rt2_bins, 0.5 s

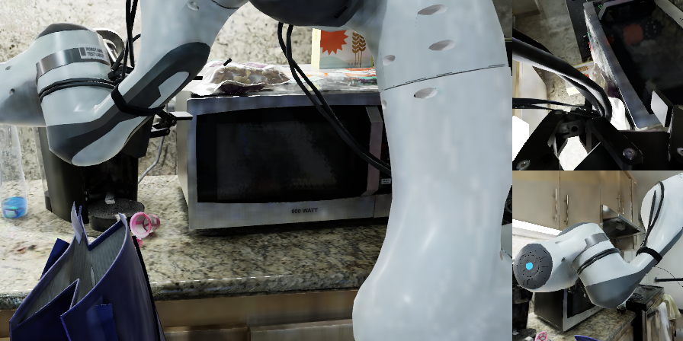R 638 110 315, 45 -89 -13, 15 22 -96, 66. Camera -431 351 536, 90 -30 -31, -31 -95 1

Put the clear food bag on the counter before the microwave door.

0 145 135 127 116 135 133 63
